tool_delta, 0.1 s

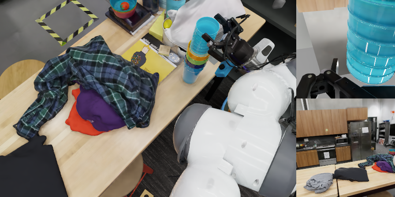R 192 567 496, -77 -42 48, -53 0 -85, 88. Camera 909, 0 92 39, 100 0 0

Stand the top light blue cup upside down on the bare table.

R500506501502501499500
